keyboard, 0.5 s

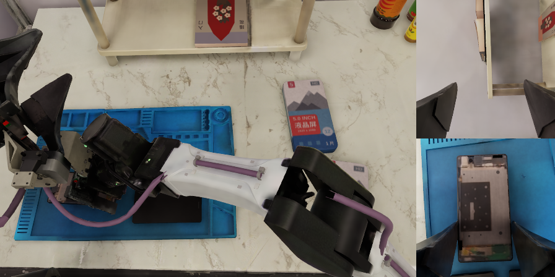R -260 652 226, -80 60 5, 10 5 99, 69. L -228 354 294, 78 1 63, -1 100 0, 86. Camera 701, -5 89 45, 100 5 0

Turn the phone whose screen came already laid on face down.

R> f18 x14
